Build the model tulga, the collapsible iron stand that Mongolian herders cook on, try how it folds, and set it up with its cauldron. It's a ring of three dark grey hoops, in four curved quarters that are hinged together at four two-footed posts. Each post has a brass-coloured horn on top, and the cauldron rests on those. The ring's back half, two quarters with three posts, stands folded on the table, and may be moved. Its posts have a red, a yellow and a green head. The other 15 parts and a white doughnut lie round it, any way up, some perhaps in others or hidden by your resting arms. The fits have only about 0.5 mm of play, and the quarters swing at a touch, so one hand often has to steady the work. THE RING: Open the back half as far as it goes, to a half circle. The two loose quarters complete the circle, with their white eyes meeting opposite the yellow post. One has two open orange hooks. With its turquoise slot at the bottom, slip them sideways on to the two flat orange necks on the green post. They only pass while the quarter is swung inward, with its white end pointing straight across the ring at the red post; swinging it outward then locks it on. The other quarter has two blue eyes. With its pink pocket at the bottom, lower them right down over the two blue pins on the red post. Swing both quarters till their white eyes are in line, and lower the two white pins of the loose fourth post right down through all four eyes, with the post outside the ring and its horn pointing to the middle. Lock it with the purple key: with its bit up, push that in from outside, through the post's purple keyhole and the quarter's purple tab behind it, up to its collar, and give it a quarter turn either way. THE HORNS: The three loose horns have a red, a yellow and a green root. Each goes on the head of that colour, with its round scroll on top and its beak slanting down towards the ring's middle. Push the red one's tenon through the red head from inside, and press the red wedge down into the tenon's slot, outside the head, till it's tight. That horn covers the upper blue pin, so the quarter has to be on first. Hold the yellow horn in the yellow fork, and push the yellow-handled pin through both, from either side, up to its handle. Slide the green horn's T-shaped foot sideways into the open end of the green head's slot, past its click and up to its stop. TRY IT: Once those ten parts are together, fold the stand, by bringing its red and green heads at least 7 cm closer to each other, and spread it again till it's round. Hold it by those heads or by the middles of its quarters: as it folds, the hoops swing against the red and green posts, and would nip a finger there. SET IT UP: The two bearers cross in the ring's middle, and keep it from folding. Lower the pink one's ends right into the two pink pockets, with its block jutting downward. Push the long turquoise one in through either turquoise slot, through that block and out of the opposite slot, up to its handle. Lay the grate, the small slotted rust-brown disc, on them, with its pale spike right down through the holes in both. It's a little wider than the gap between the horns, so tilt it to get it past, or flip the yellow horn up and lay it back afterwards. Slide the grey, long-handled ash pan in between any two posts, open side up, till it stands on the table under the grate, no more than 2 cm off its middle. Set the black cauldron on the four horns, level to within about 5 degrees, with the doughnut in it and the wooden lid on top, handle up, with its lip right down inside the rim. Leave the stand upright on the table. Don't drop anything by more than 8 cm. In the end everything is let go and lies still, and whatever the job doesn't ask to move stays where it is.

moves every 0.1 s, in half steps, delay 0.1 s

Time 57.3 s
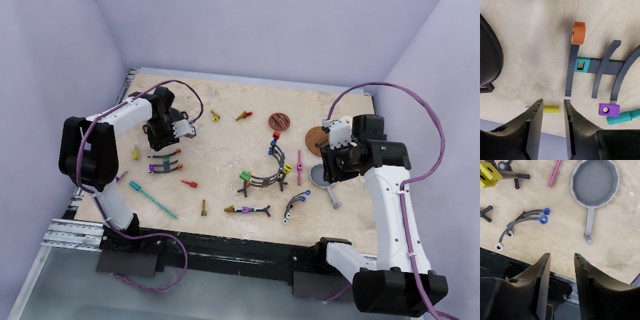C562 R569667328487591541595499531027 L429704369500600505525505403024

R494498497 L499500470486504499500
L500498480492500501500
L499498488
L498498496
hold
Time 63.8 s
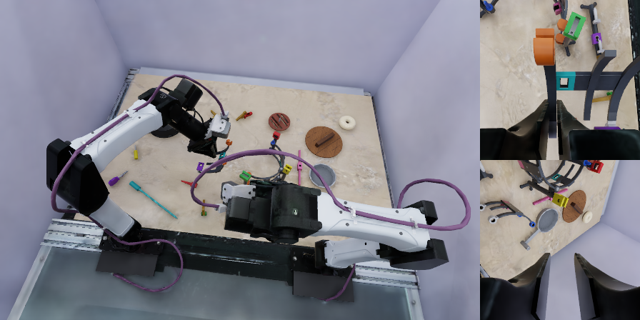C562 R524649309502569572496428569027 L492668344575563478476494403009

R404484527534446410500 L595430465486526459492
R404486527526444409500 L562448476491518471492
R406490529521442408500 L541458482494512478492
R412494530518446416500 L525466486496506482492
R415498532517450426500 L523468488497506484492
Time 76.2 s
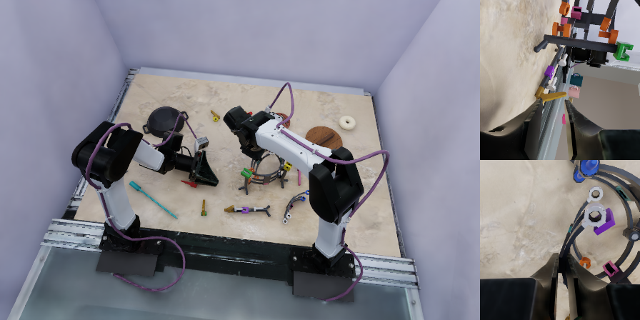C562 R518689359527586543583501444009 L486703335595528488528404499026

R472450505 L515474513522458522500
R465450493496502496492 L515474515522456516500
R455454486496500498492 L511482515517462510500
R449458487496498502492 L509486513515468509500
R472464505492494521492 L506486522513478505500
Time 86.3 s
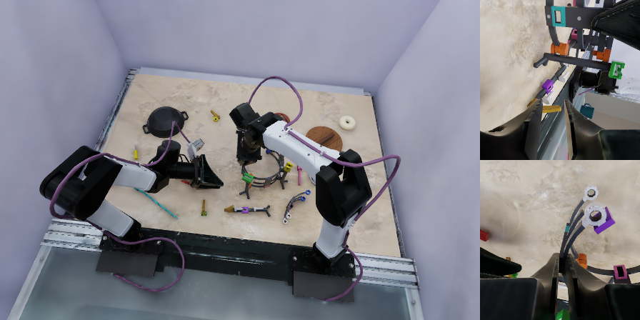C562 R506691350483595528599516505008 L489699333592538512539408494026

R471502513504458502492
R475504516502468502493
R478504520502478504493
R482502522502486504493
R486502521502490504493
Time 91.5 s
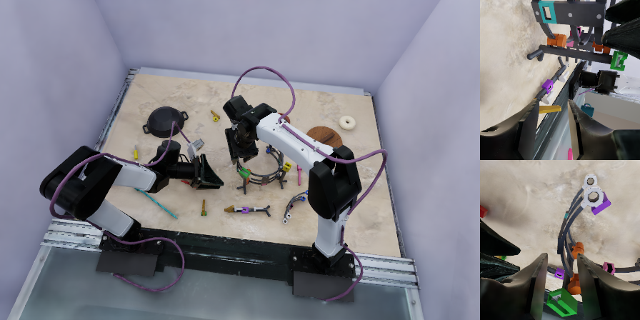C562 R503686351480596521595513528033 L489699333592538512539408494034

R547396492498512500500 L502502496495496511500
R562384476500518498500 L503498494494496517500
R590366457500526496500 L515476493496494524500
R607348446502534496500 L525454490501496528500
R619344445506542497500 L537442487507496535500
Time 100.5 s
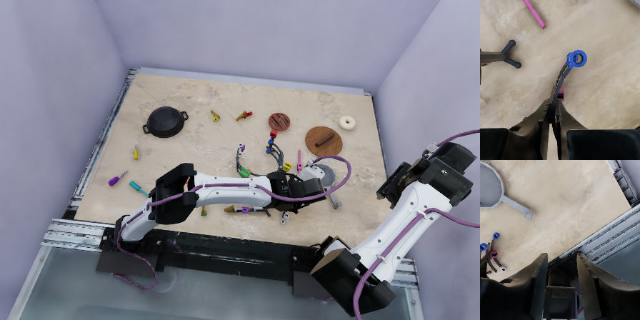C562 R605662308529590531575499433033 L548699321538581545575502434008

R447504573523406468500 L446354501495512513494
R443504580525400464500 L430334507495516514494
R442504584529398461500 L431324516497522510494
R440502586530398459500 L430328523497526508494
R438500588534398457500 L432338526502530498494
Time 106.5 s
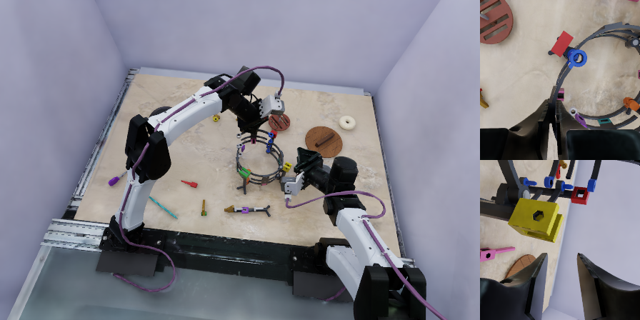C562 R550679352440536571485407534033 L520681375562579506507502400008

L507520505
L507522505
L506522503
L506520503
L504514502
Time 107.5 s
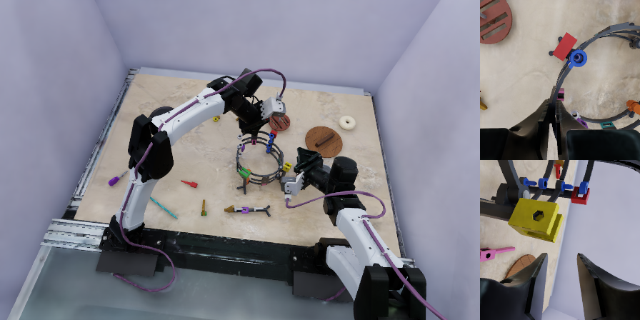C562 R550679352440536571485407534033 L521684376560579506507502400008

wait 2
L500502498
L500504498
L500506498502500500494
L498510496
L498514496
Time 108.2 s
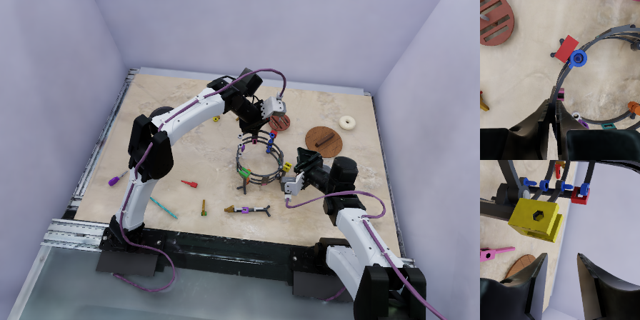C562 R550679352440536571485407534033 L521683376561579507507503400008

L496518496
L494516497
L494518497
L494516497
L493514495
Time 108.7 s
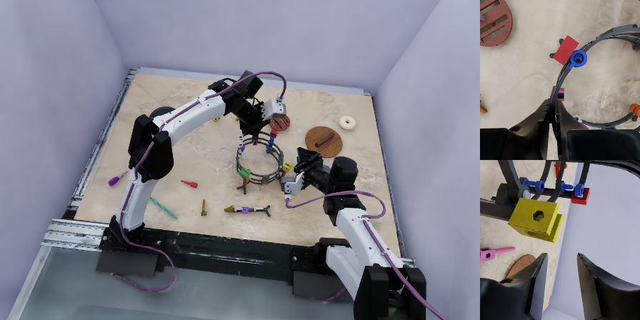C562 R550679352440536571485407534033 L521686376561579507507503400008

L493512495
L493512495
L493512495
L493512495
L493512495
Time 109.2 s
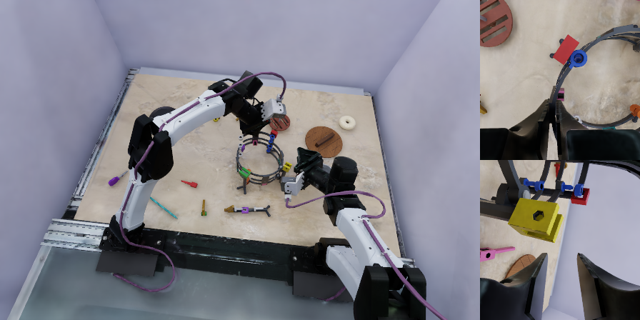C562 R551679352440536571485407534033 L521686376561579507507503400008

L493512495
L494512497
L494512497
L494512497
L494512497
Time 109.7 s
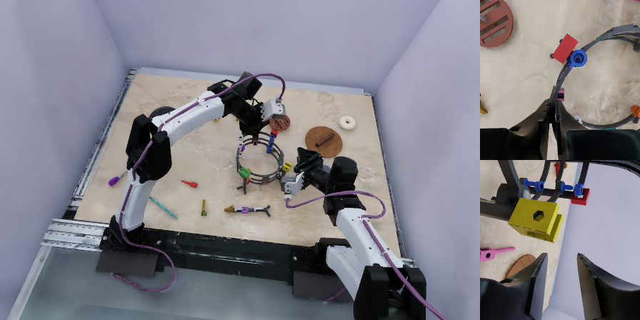C562 R551679352440536571485407534033 L521686376562578508507504400008

L494510497
L494510497
L496510496
L496510496
L496510496
L496510496
L496510496
L496510496
L496508498
hold
L502488500
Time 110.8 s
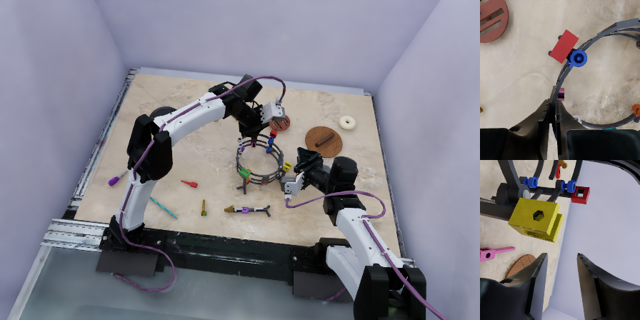C562 R551679352440536571485407534033 L521688376560580507508503400008

L502488500
L500492498500494498494
L498494496502488500494
L497500494502486500494
L497502494502484502494
L498498496502486500494
L500500498502490500494
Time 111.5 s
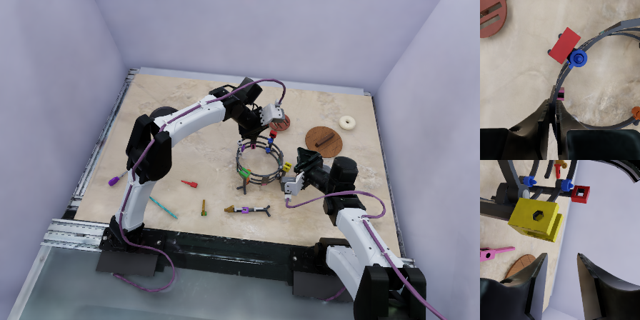C562 R551679352440536571485407534033 L520690375558581510512503401008

L500500498502492500494
L500500500502494500494
hold
hold
L500500500502496500527
L500500500502496500527
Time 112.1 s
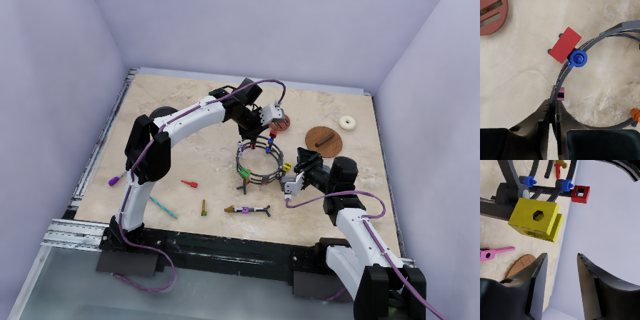C562 R551679352440536571485407534033 L520691375558581511514503401010

L502498500502496500524
L506484503504498496500
L505472506505500493500
L501464506503502494500
L498458504503502494500
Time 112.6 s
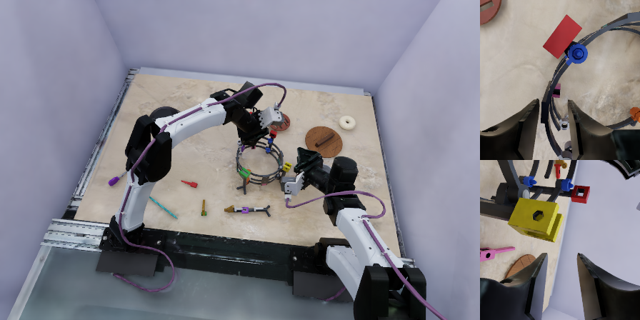C562 R551679352440536571485407534033 L518693373555583511516502401034

L494450503503502494500
L490434501503502494500
L486418501503502494500
L484400501503500494500
L484388505503498492500
L482404500496480496500
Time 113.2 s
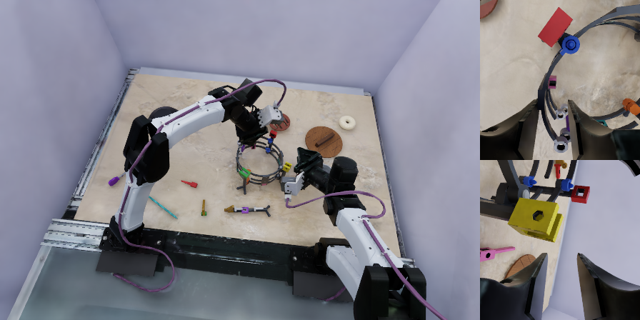C562 R551679352440536571485407534033 L517687372554584510516501401034

L477426492486460501500
L472454483477436508500
L470470475469418511500
L471476473469406513500
L477478468471400511500
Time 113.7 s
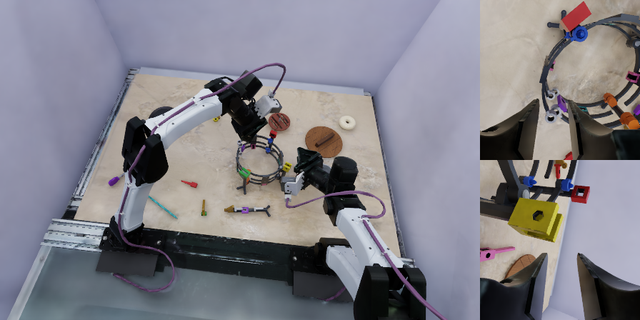C562 R551679352440536571485407534033 L512683370545588515544493410034

L479480470477398510500
L479484472481396510500
L479484474487404507500
L480486476491414507500
L482484480494436505500
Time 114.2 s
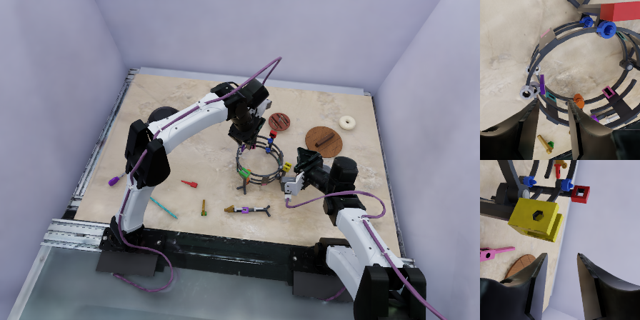C562 R551679352440536571485407534033 L510684363524594523588489453034

L482484480496452504500
L483482486500472502500
L485480491502484500500
L487478495502492500500
L492478501504496498500
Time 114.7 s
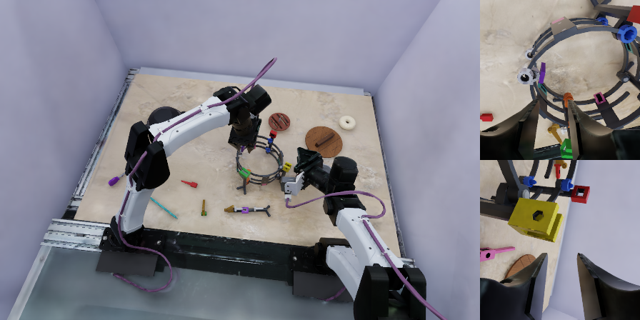C562 R551679352440536571485407534033 L508685360517595525595490471034

L494478501
L492478501
L494480501
L494486501
L496496500
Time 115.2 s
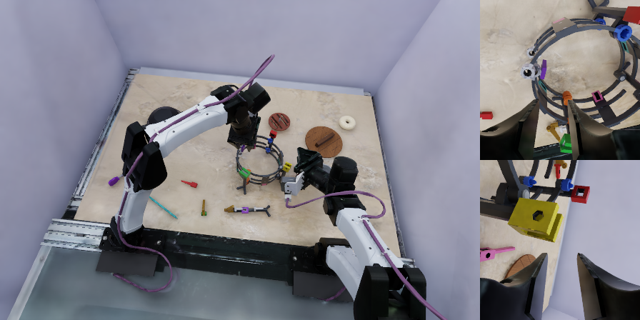C562 R551679352440536571485407534033 L508681360519594527595489472034

L496504500
L498506500
L498506502
L500506502
L500506502
L500506502
L500506502
L500506502
L502504500
L502504500498500502467
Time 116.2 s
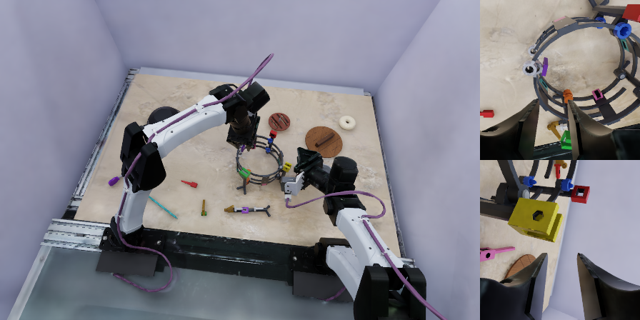C562 R551679352440536571485407534033 L507681360518595527595489472034

L502504500498500502467
L500504502498500502478
L502504502
L504500504
L506496503
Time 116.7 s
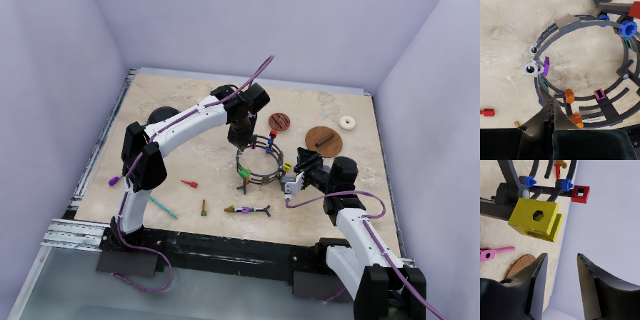C562 R551679352440536571485407534033 L507683359517595525596491472000

L504494504
L502494502
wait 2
L500514502
L498530504
L498530504
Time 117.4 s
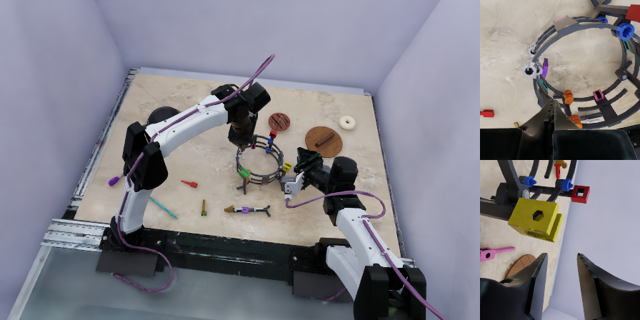C562 R551679352440536571485407534033 L508682360517595526595490472000

L498540502
L500536504
L501536506
L501530506
L497522506
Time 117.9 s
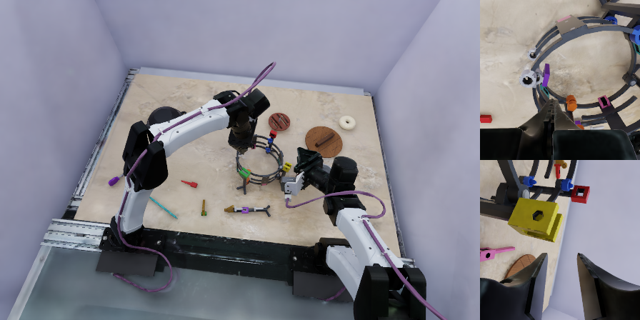C562 R551679352440536571485407534033 L507689359516596525596491472000

L493518507
L487516507
L487508507504498496500
L489500507503498494500
L488494505503498494500
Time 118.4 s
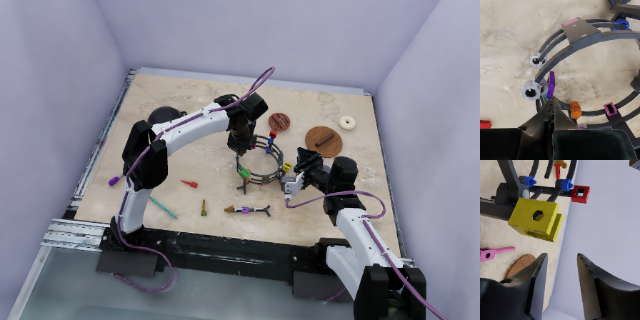C562 R551679352440536571485407534033 L506693360515596524596492473000

L490486505505496493500
L492482505505498493500
L494482503505498493500
L494484503503498494500
L494486503503498494500
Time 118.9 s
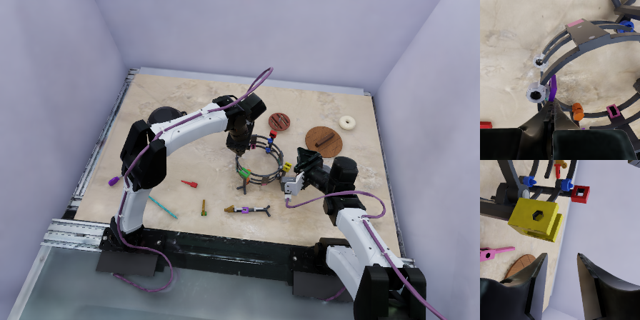C562 R551679352440536571485407534033 L505693360515596525596492473000

L494486501503498494500
L496486500504498496500
L500490502
L504496502
L502504500
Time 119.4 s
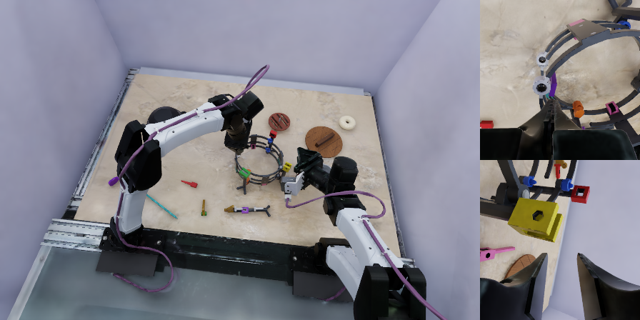C562 R551679352440536571485407534033 L504691361517595527596490474000

L502506498
L500506498
L500506498
L500506498
L500506498
L500506498
L500506498
L500506498
L500506498
L500504498
L498504498
L498504498
L504504496498500502500
L513502491496502502500
L511484491
L507464489496502504500
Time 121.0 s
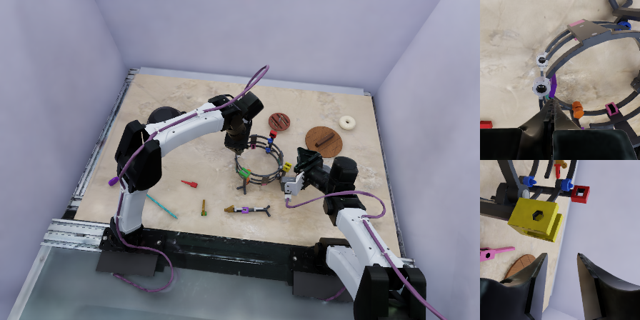C562 R551679352440536571485407534033 L504692360517595526596490475000

L507440491
L505426493
L502432500500500500500
L496442502500498500500
L476474504500496500500
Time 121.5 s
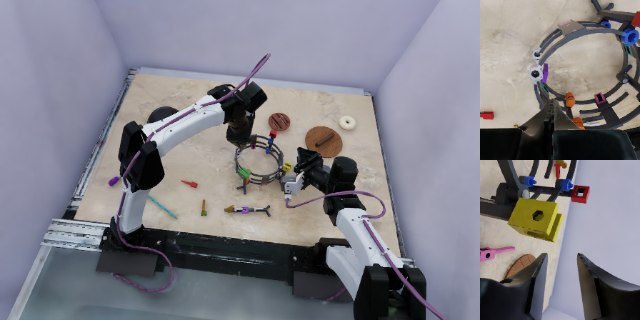C562 R551679352440536571485407534033 L506681361519594528596489474000

L460498504500494498500
L445514497498492500500
L438508498500492500500
L466482505505494493500
L489472509507498491500
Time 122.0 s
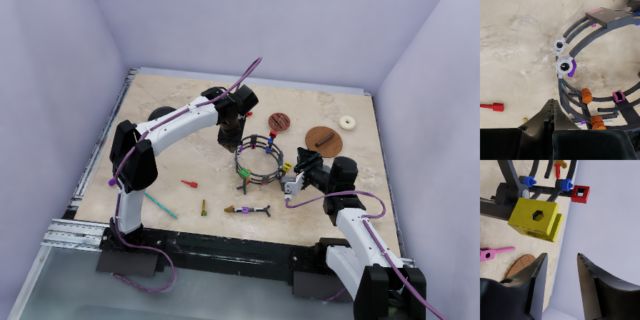C562 R551679352440536571485407534033 L496686359512596524598493480000

L505472510507502491500
L505478506505502493500
L502478504505502493500
L502478504505502493500
L502480504503502494500
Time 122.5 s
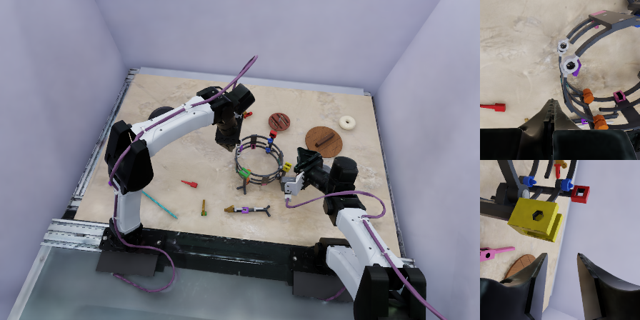C562 R551679352440536571485407534033 L497684360514596526597491480000

L500484502
L500492500
hold
hold
hold
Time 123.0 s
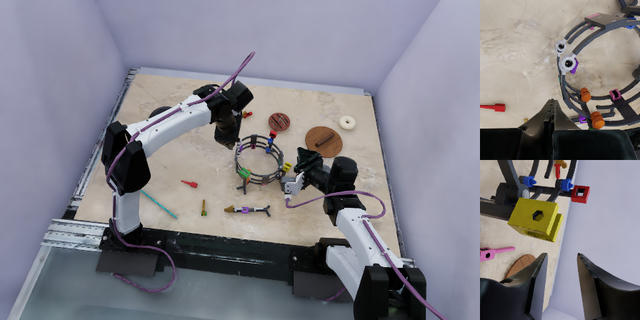C562 R551679352440536571485407534033 L497682360516595527597489479000

L500516500
L500532502
L500532500
L500534502
L503528506
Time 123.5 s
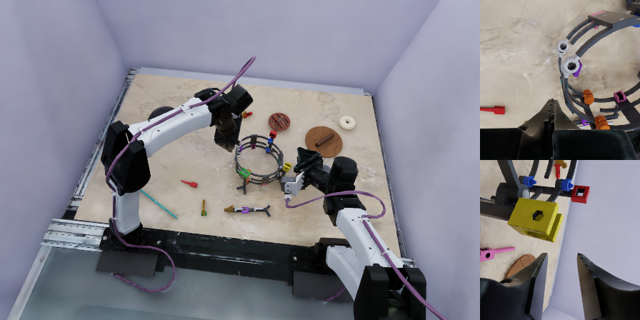C562 R551679352440536571485407534033 L496686360516595526597490479000

L505530506
L502528504
L508522503
L512518501
L514518499502500502500
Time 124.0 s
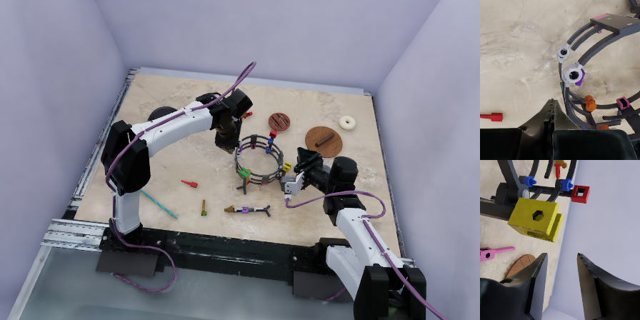C562 R551679352440536571485407534033 L497689361517595527597489479000

L514518497
L512518497498502502500
L512518495
L514518495
L514518495
L514518495
L514518495
L512518497
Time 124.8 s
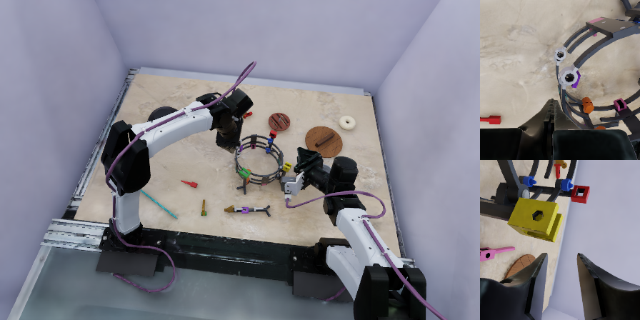C562 R551679352440536571485407534033 L498689361518594528597488478000

L512516497
L508508501
L504498504
L502492504
L500494502
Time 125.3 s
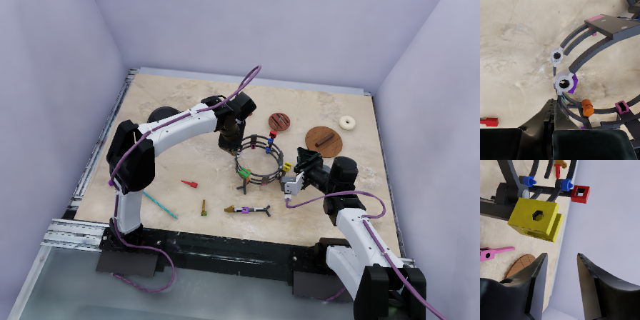C562 R551679352440536571485407534033 L499692360517595526597489477000

L498496502
hold
hold
L500498502502502500500
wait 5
R495504490488502501500
R492508481476504504500
R483494471463504508500
R477480466453506510500 L500498500
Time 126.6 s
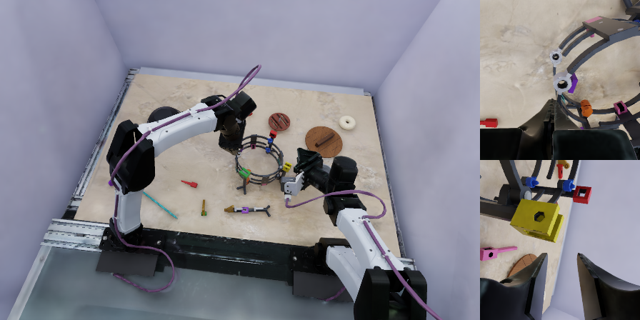C562 R550678351440539570485409538033 L500692361517595527597489477000

R468470457441508512500 L486498499498502502500
R463474445431512512500 L474496498
R456482434419514510500 L471478495496500504500
R455488424410518506500 L471458489494500505500
R450496418401524497500 L475440488494500505500
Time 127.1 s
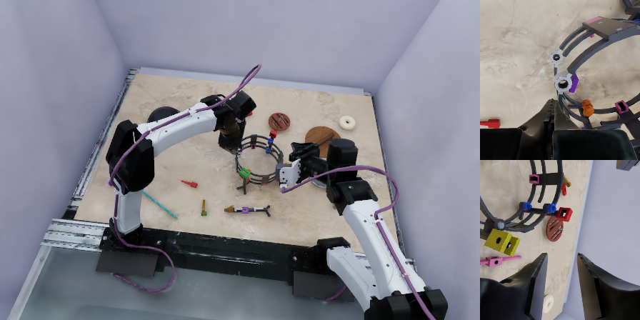C562 R540663346437552558490421560033 L499691361517595526596490475000

R449504410395528490500 L481424494
R439516403393534478500 L473424492500504500500
R436526397392538466500 L459436488500508500500
R426552396403542451500 L411456470500514504500
R424572401412544440500 L378466459500520504500
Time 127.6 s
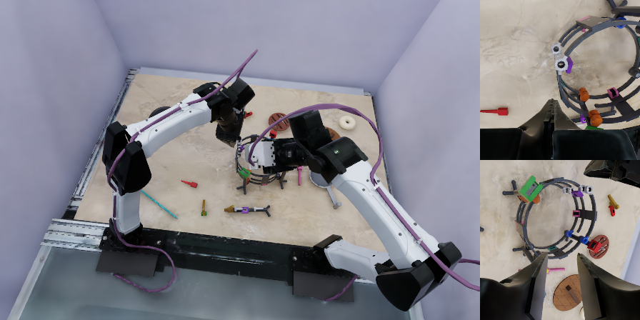C562 R519658335446580527489462592033 L496678362520593530595489472000

R427600406431542430500 L342478442499524506500
R432612418447540429500 L336480441501528506500
R441624427467534429500 L338484441502530504500
R444626435482530433500 L342490438505532506500
R455622446493524442500 L343496436505534506500
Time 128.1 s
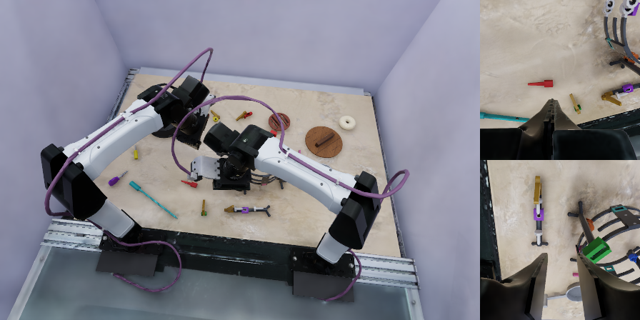C562 R499680320484599502493497600033 L464670352520592532592493462000

R462614455499518450500 L345496434505534508500
R479592470502514462500 L358500437501532508500
R486572479503510472500 L372504440499528508500
R497538488504508482500 L403510449496520504500
R503514494503506490500 L428516457492512503500
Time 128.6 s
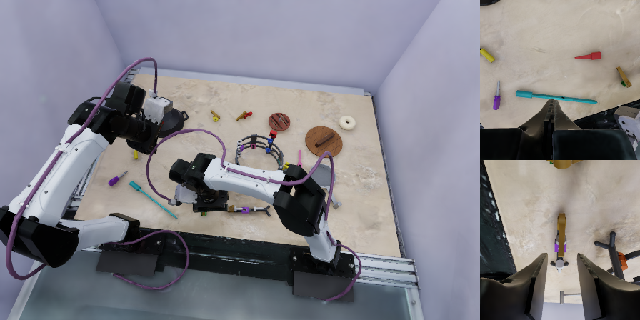C562 R491700313507600500497500600033 L435665345520589541589502453000

R508500495503506492500 L465520465490510499500
R510498497501504494500 L489524473488510497500
R510498495501504492500 L504526476486510497500
R510498495501504492500 L506526477486506495500
R510498495499502492500 L506524479486504495500
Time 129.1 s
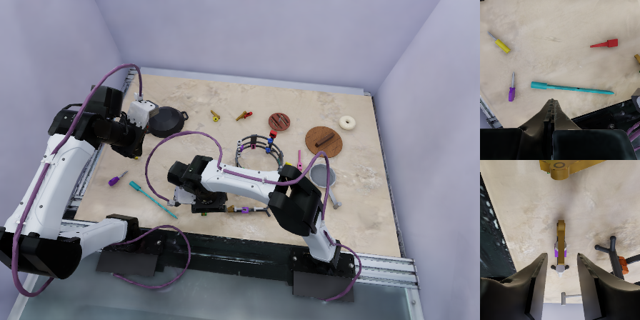C562 R490700314506600502498498600033 L430664344520589542587504451000

R513500493499502492500 L506524479486502495500
R515504493497500492500 L506522481487502495500
R512504495497500494500 L503514488490502497500
R508504495 L502508496494500499500
R506504497
